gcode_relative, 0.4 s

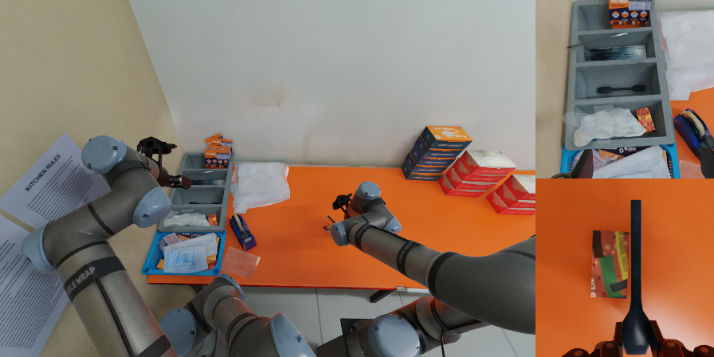R 411 -300 51, 0 0 -100, 57 -82 0, 26. L 374 361 409, 46 -3 -89, -2 -100 2, 88. Camera -80 46 975, 66 1 -75, 2 -100 0

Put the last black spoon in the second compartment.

T1 G91 G1 X59.8 Y62.9 Z18.9 A1.0 B-1.0 C6.7 S0.0
T2 G91 G1 X0.0 Y0.0 Z0.0 A0.0 B0.0 C0.0 S87.6
